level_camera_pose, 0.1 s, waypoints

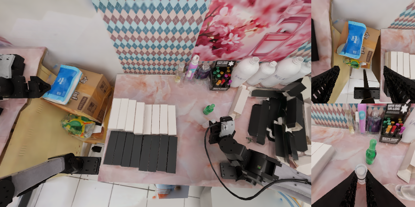R 255 607 136, -16 50 85, 98 1 18, 17. L -441 391 221, 1 87 49, 100 0 -2, 94. Camera 705, -2 93 36, 100 2 0
R564652284484550585598501518017 L390598305501587549600500498094

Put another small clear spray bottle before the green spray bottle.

R564652284485552584599500517002
